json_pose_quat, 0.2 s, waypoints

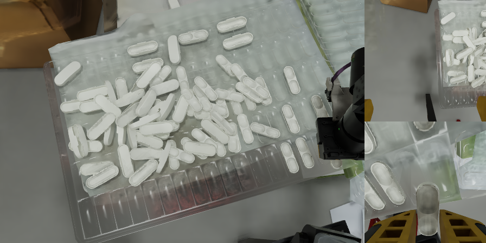R 163 -324 144, -10 -10 -99, -29 -95 12, 18. L 271 246 385, 46 -2 -89, -3 -100 1, 93. Camera 104 -12 783, 29 -8 -96, -27 -96 0
{"right": {"position": [0.163, -0.324, 0.144], "rotation": [0.056, 0.986, -0.150, -0.045], "gripper": 0.018}, "left": {"position": [0.271, 0.246, 0.385], "rotation": [0.009, 0.972, -0.013, 0.236], "gripper": 0.093}}

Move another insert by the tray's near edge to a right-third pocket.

{"right": {"position": [0.182, -0.346, 0.139], "rotation": [0.076, 0.995, -0.057, -0.022], "gripper": 0.014}, "left": {"position": [0.270, 0.246, 0.385]}}
